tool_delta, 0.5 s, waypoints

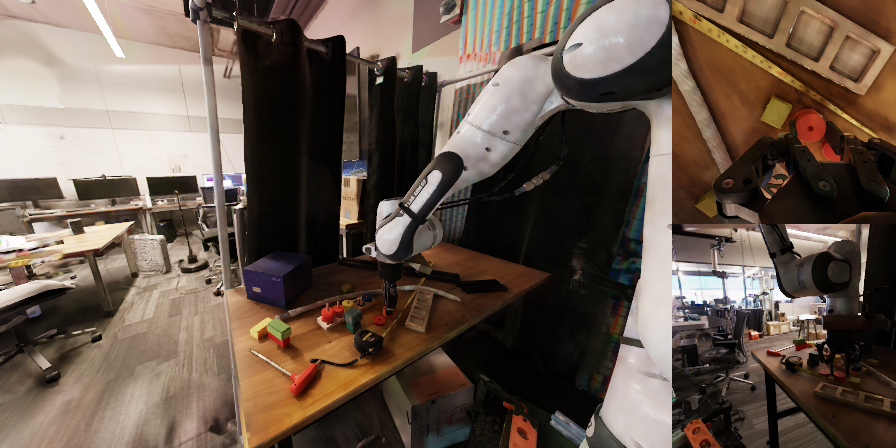R 152 432 621, 0 100 0, -9 0 -100, 35. Camera 457, -1 24 97, 100 3 0

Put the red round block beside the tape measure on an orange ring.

R495502468500500494465
